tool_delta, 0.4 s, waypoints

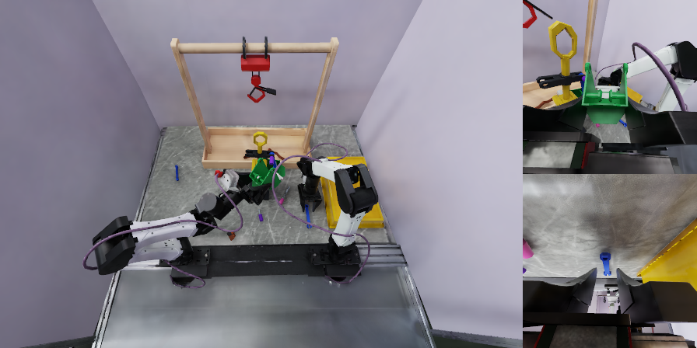R 216 939 393, 0 98 -21, 100 1 2, 41. L 0 664 387, 72 -27 63, 58 -26 -77, 70. Camera 968, 0 85 53, 100 0 0

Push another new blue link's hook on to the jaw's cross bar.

R503499514500498499501 L500500500500500500458
